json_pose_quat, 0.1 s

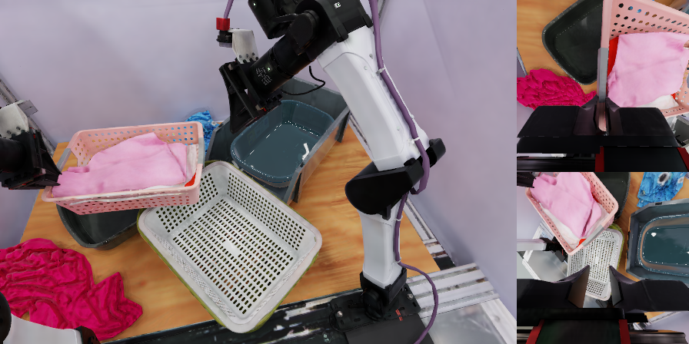R 304 -59 365, 30 62 -72, 67 -68 -31, 40. L 310 316 273, 49 -27 -83, -4 -96 29, 10. Camera -121 -3 717, 63 -14 -76, -21 -98 0
{"right": {"position": [0.304, -0.059, 0.365], "rotation": [0.264, -0.878, -0.303, -0.261], "gripper": 0.040}, "left": {"position": [0.310, 0.316, 0.273], "rotation": [0.147, 0.957, 0.017, 0.251], "gripper": 0.010}}

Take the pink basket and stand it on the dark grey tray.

{"right": {"position": [0.302, -0.059, 0.364], "rotation": [0.264, -0.879, -0.302, -0.258], "gripper": 0.041}, "left": {"position": [0.321, 0.343, 0.284], "rotation": [0.103, 0.939, 0.140, 0.295], "gripper": 0.000}}
